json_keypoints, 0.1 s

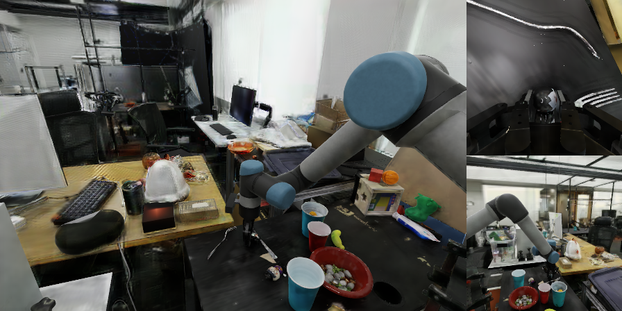R 703 103 24, 0 0 -100, 62 -78 0, 28. Camera 236 582 619, 71 -60 -37, -64 -76 2
{"arm": {"points": [703.7, 102.6, 144.5, 688.7, 121.5, 24.5, 718.2, 84.2, 24.4]}}

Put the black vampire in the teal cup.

{"arm": {"points": [695.9, 88.4, 184.9, 689.5, 96.8, 65.0, 701.6, 80.5, 64.9]}}
